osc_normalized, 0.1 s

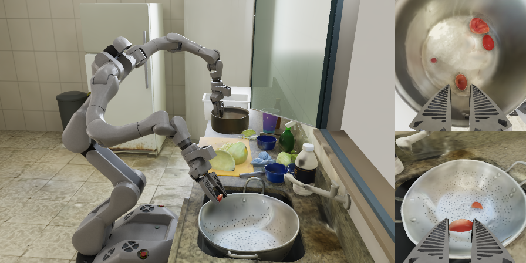R 562 -554 200, 57 -29 -77, -45 -89 0, 53. L 512 421 227, 9 1 -100, -47 -88 -5, 44. Camera 604 -1763 920, -10 93 -34, 99 11 0

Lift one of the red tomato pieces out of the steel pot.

[0.000, 0.000, 0.000, 0.000, 0.000, 0.000, 0.13, 0.000, 0.000, 0.000, 0.000, 0.000, 0.000, 0.24]
